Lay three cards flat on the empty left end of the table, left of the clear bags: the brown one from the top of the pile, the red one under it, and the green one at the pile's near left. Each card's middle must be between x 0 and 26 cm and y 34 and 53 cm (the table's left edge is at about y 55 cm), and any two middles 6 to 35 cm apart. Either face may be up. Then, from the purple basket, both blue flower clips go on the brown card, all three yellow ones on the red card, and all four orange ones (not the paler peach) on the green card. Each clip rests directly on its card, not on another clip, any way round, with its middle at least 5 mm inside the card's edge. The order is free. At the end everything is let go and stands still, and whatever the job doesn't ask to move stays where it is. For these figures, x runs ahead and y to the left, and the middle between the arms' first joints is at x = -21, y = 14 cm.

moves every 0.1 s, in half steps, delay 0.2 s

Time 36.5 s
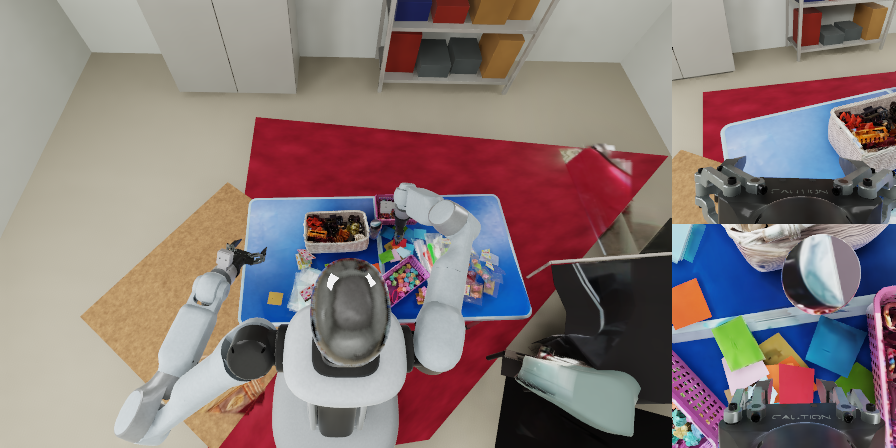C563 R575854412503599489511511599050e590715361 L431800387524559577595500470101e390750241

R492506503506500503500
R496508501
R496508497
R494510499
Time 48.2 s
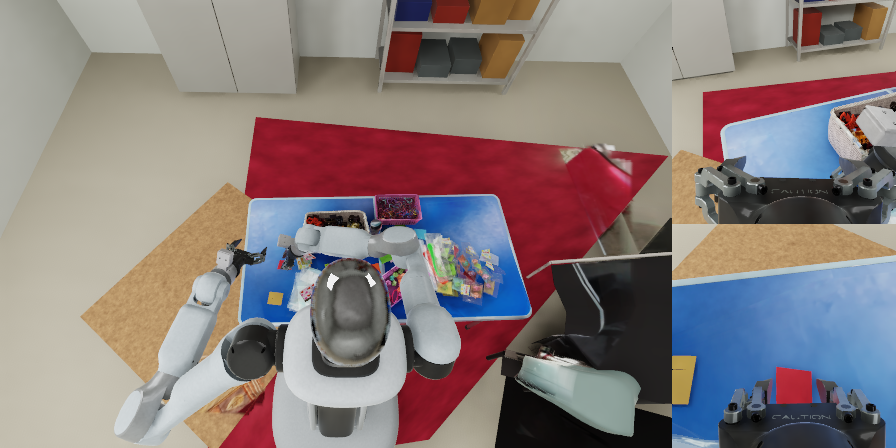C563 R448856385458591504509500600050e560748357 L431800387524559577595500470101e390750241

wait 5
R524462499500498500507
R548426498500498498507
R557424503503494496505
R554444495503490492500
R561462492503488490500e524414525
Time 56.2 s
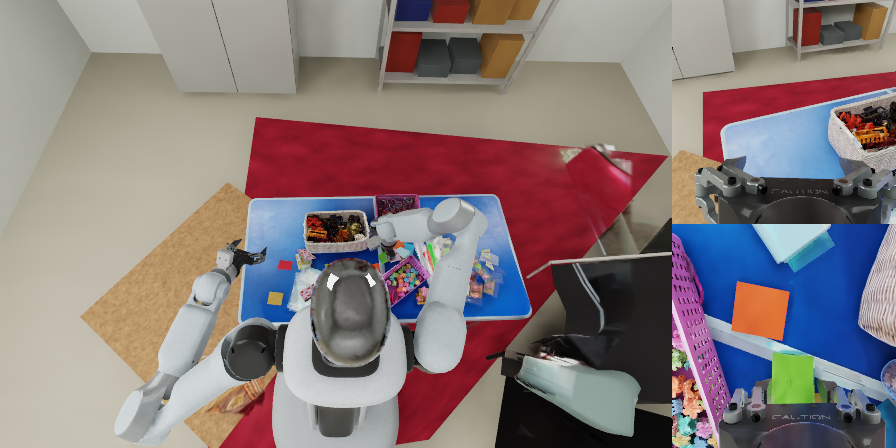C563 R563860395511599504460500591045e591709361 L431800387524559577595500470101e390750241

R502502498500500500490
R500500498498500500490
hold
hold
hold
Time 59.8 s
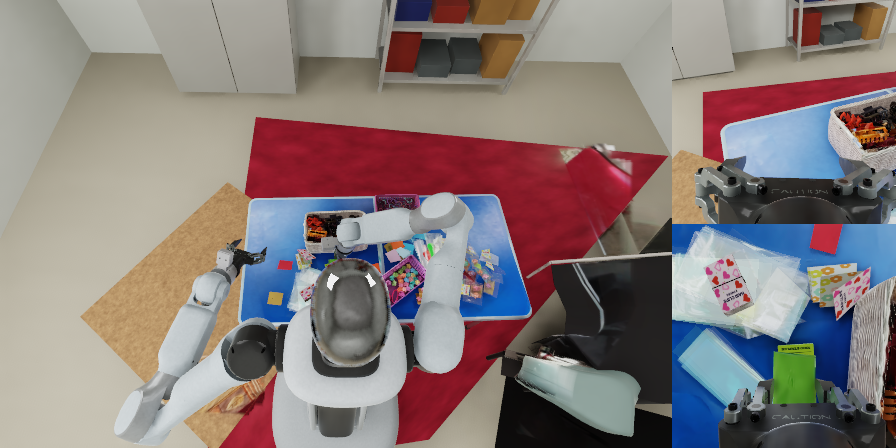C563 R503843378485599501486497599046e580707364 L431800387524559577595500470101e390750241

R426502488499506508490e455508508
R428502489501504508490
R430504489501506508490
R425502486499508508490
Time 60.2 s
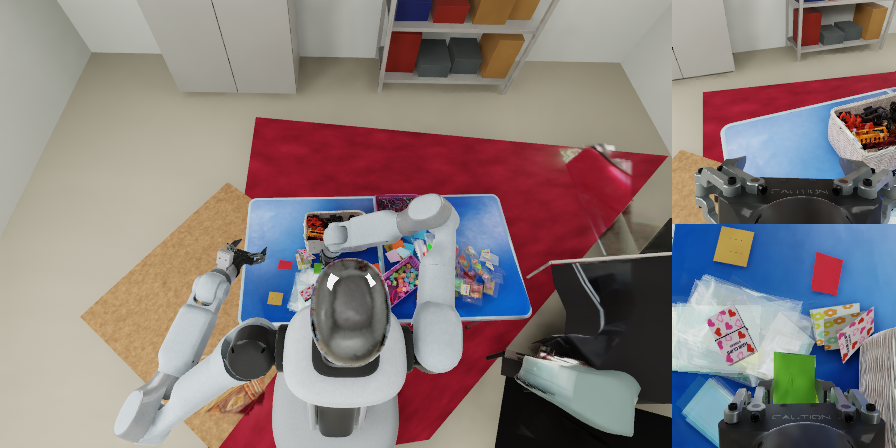C563 R488844374479598501491497600046e573712365 L431800387524559577595500470101e390750241

R425502486499508510490e460520503
R426502488499508510490e460518501
R430506487501508510490
R429506485500512512490
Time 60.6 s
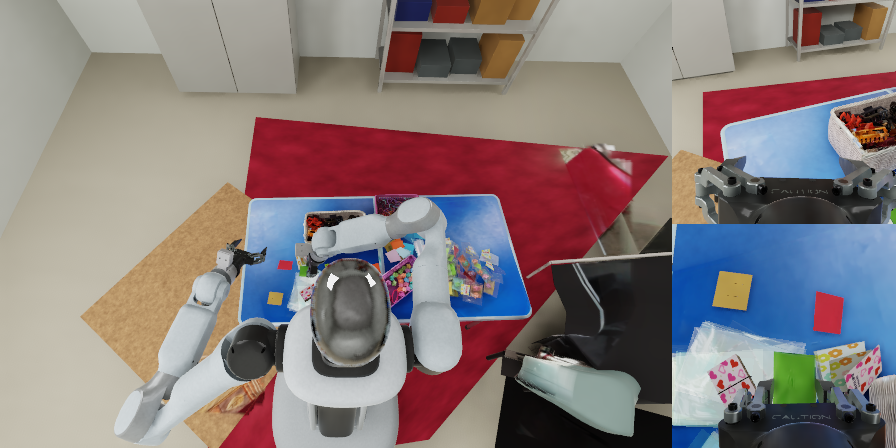C563 R473845371473596501497498600046e567718366 L431800387524559577595500470101e390750241

R429506481498512512490
R455502492499508508490
R461506493499506506490
R457510496501506508490e473514497
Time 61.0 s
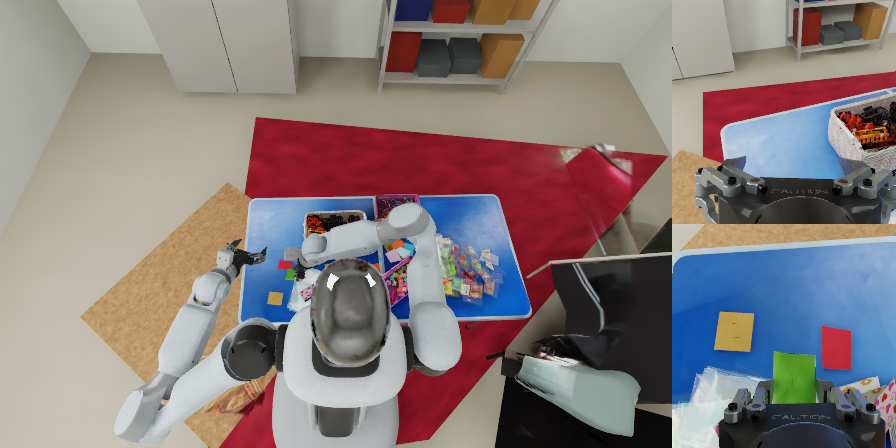C563 R461847367467594502504499600046e561725365 L431800387524559577595500470101e390750241

R454510490499504508490e477522495
R479506497
R488512504
R486514504
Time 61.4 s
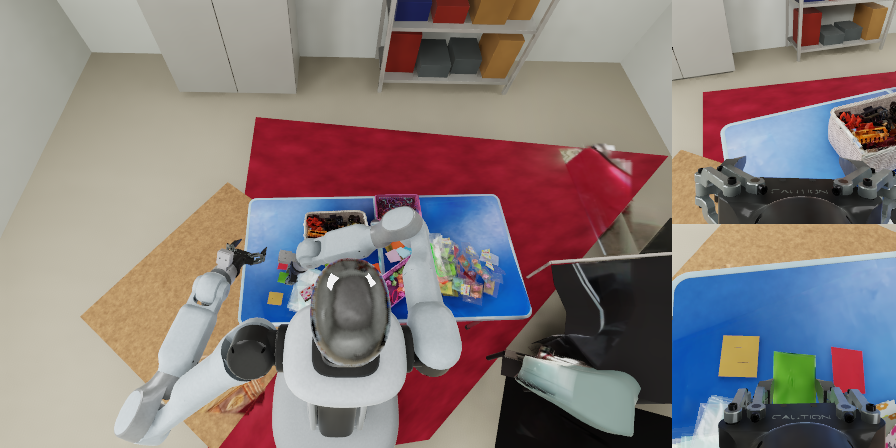C563 R454849365463593503507500600046e558729364 L431800387524559577595500470101e390750241

R486516498
R486510500
R490508501
R492506503
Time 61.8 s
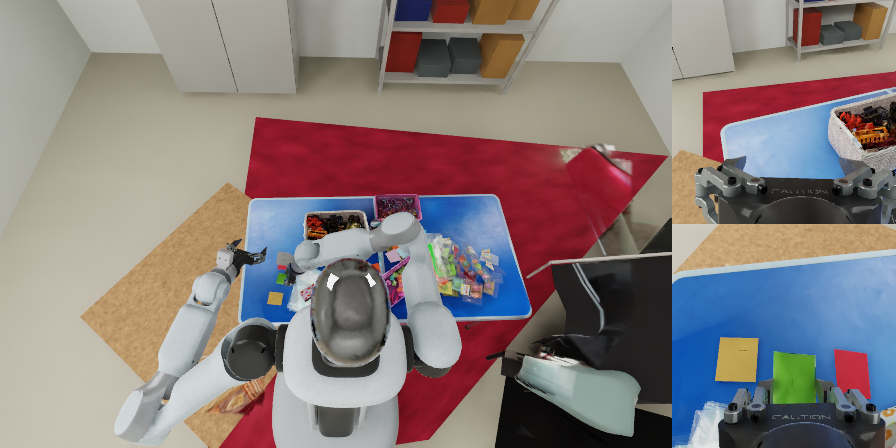C563 R452853365463593503507500600046e558736363 L431800387524559577595500470101e390750241

R492506503502502502490
R490504503
R490506501
R493502505
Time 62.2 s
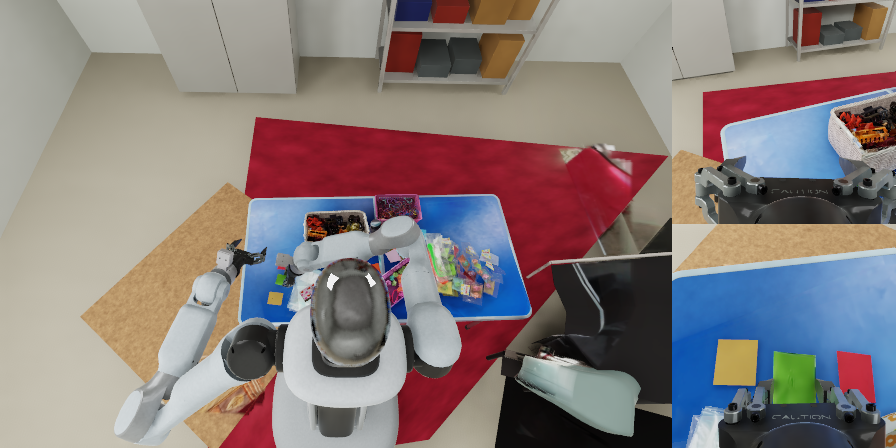C563 R451855365462593504508499600046e558739361 L431800387524559577595500470101e390750241

R496498503
R497496504
R497496504
R497496504
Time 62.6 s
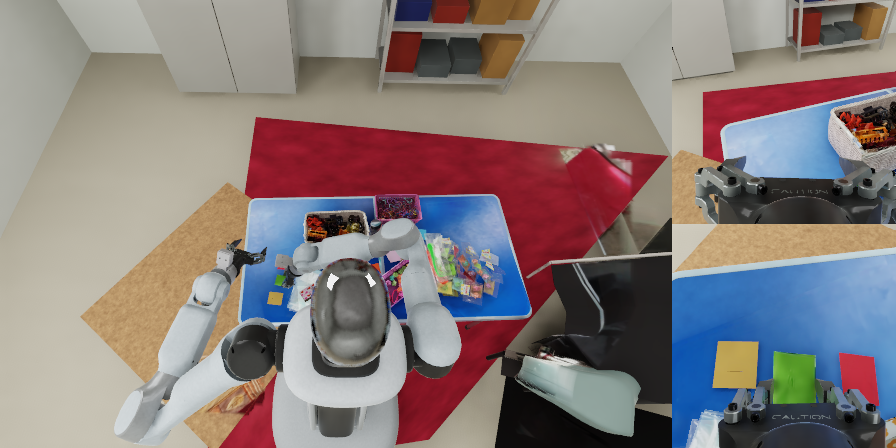C563 R451856365462593504508499600046e558741361 L431800387524559577595500470101e390750241

R497496504
R499496504
R500498502
hold
R500504502
R500508502
R500510500
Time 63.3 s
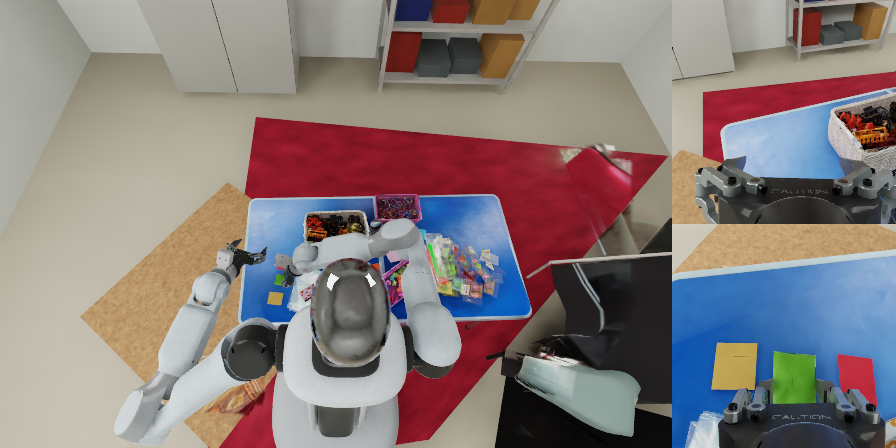C563 R450855366462593504508499600046e558741361 L431800387524559577595500470101e390750241

R500510498
R498510498
R498510498
R500510498
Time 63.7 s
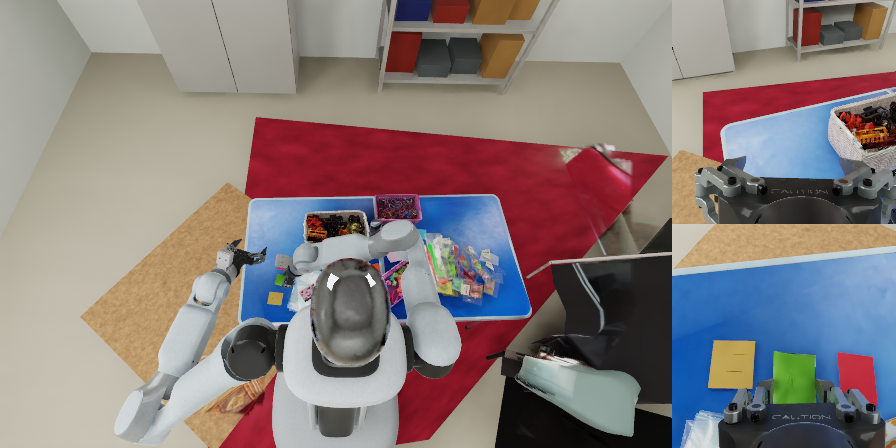C563 R450858366462592504508499600046e558743360 L431800387524559577595500470101e390750241

R500510498
R500500500
R500500500
hold
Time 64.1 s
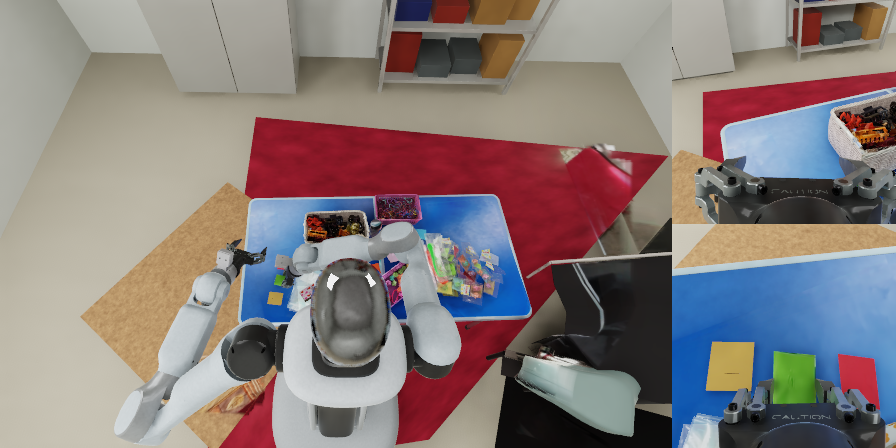C563 R450858366462592504508499600046e558744359 L431800387524559577595500470101e390750241

hold
hold
hold
R500500498500500500514
R500500500500500500511
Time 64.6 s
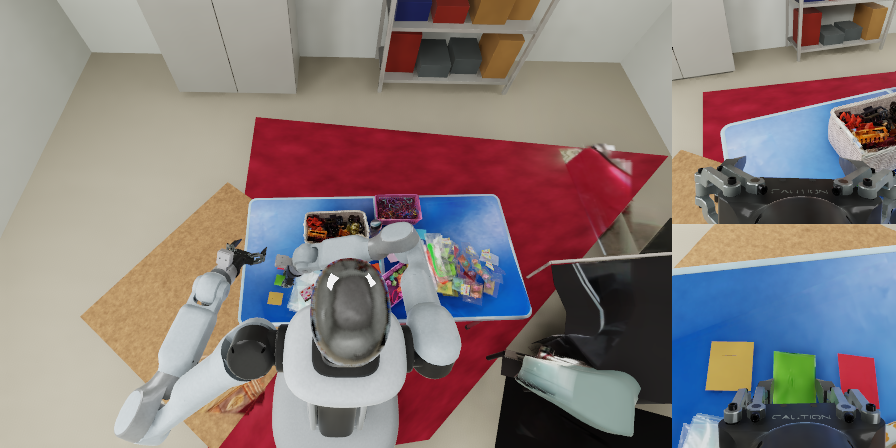C563 R450858366462592504508499600046e558745359 L431800387524559577595500470101e390750241

R500500500500500500508
hold
hold
hold
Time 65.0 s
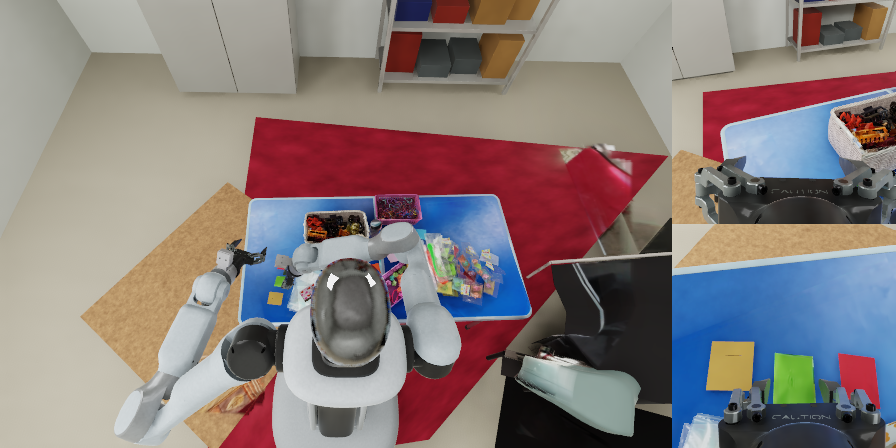C563 R450858366462593504508499600055e559744359 L431800387524559577595500470101e390750241

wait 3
R504490499
R508478499
R516462500
R520452501e521448519
R512468500e508456515
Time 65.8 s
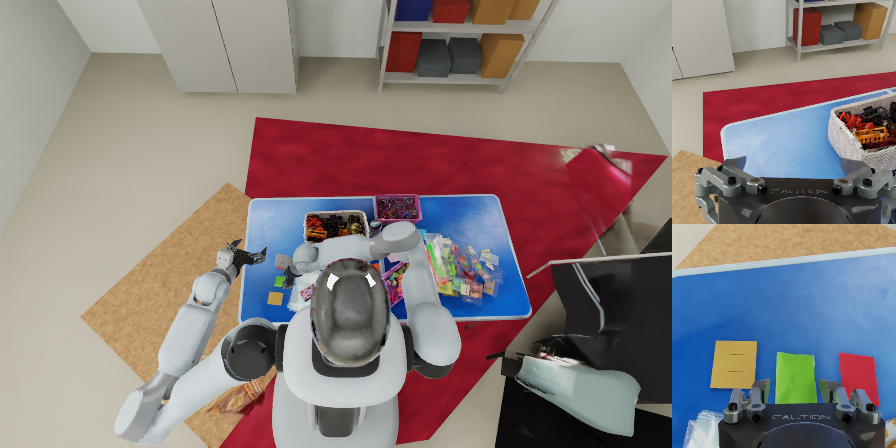C563 R452853365462593504509499600055e560741360 L431800387524559577595500470101e390750241

R504488503
R504502497
hold
hold
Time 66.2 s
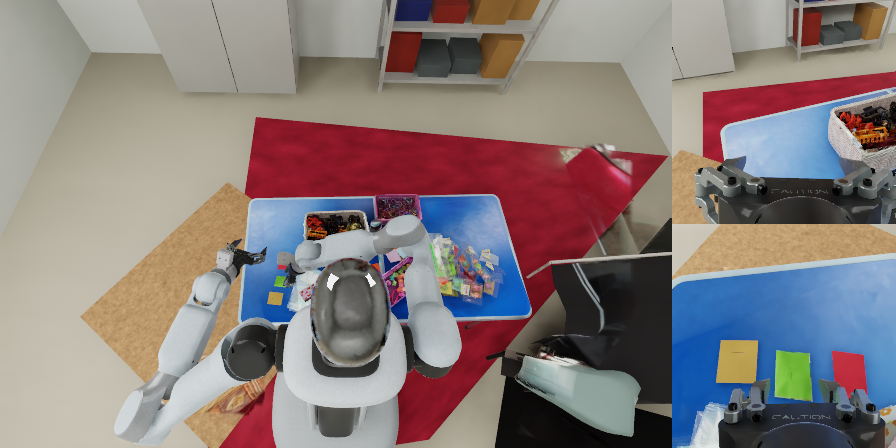C563 R453850366462592504508499600055e562737362 L431800387524559577595500470101e390750241

hold
hold
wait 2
R539474503500502500472
R577450504498504498472
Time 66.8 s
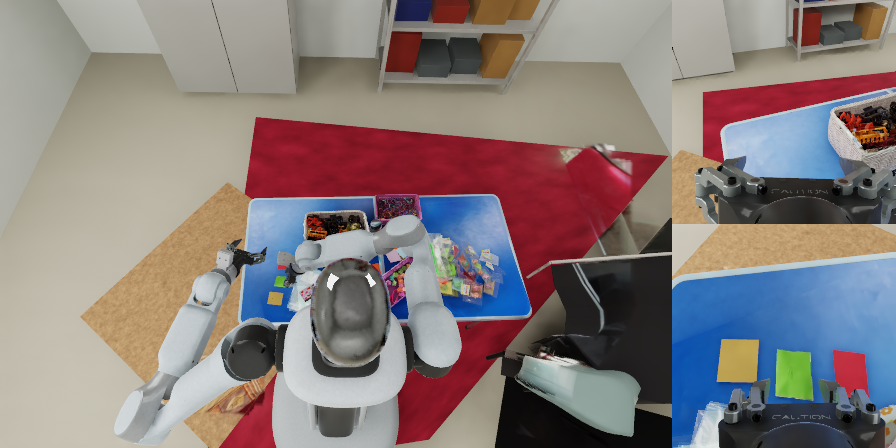C563 R454850365462592504508499600051e566735362 L431800387524559577595500470101e390750241

R586444507498506498480
R569446501498504498495e559430506
R564456498e545426506
R566464507502502498500
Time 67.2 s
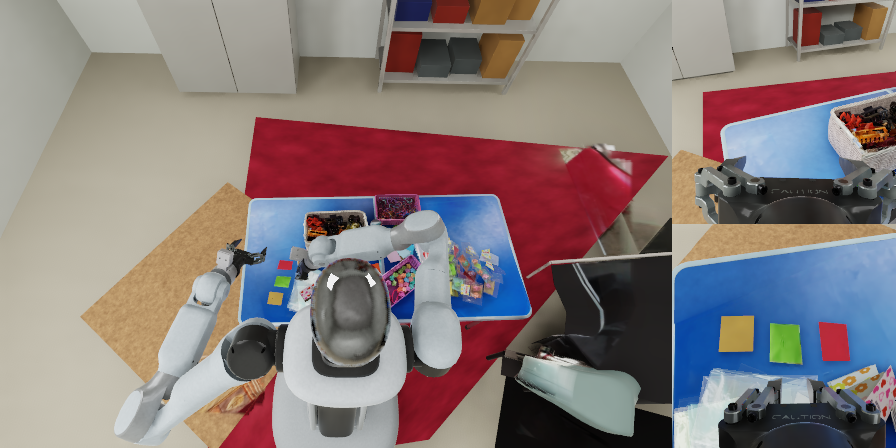C563 R469841366464593503512501599028e577729363 L431800387524559577595500470101e390750241

R569476503
R568478499498502498500e543446492
R569484501498504498500e537440493
R571488505497504496500
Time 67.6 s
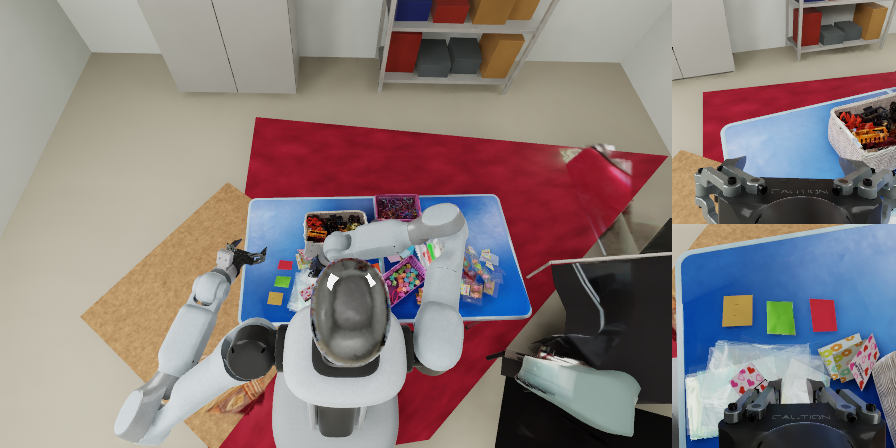C563 R484834367465593504515501599028e588716361 L431800387524559577595500470101e390750241

R573496502
R571498505500504498500
R573502502e532456484
R571504501498502498500e522450487
